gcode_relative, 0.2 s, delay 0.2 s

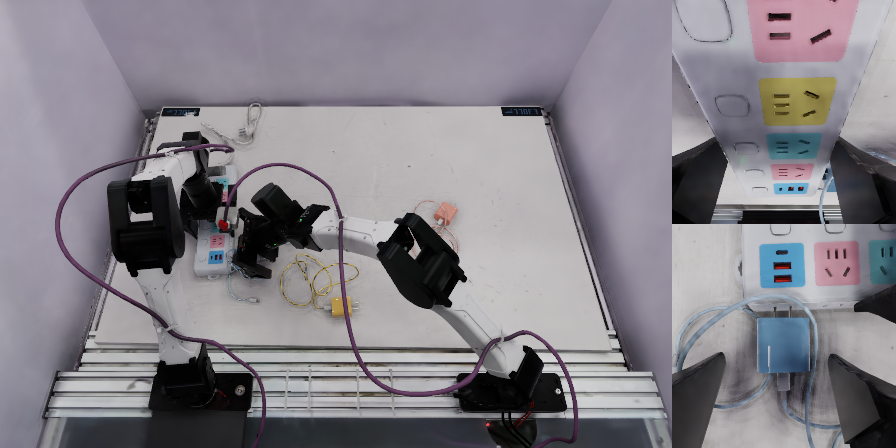R 292 241 37, -3 80 -60, 100 3 -1, 83. L 367 332 24, 1 -3 -100, 7 -100 3, 80. Camera -179 11 962, 52 3 -86, 1 -100 -3

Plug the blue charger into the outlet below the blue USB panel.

T1 G91 G1 X0.0 Y0.0 Z0.0 A0.0 B0.0 C0.0 S83.0
T2 G91 G1 X0.0 Y0.0 Z0.0 A0.0 B0.0 C0.0 S62.6
